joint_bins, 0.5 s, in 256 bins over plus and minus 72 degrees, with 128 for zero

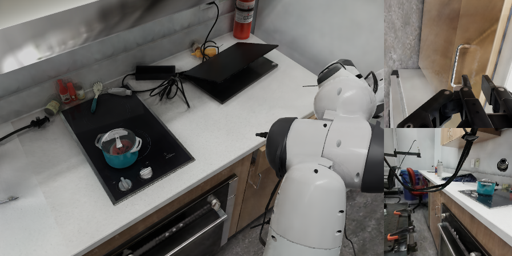R joints -47 41 -23 -87 47 126 -11, 382 -639 220, 40 2 -92, 90 16 39, 22. Camera 5 185 1077, 55 -39 -74, -57 -82 0

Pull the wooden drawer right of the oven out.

125 137 128 135 131 129 132 64
